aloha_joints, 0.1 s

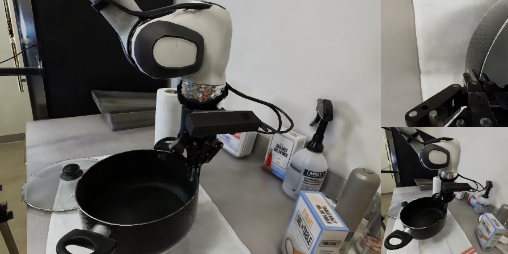R joints -23 28 6 -109 -8 137 -90, 601 -190 150, 1 -2 -100, -98 20 -1, 4. Camera 337 -531 448, 54 75 -39, 83 -55 9
[-0.401, 0.488, 0.103, -1.899, -0.137, 2.394, -1.573, 0.05]

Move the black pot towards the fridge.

[-0.418, 0.398, 0.123, -1.928, -0.102, 2.314, -1.598, 0.00]
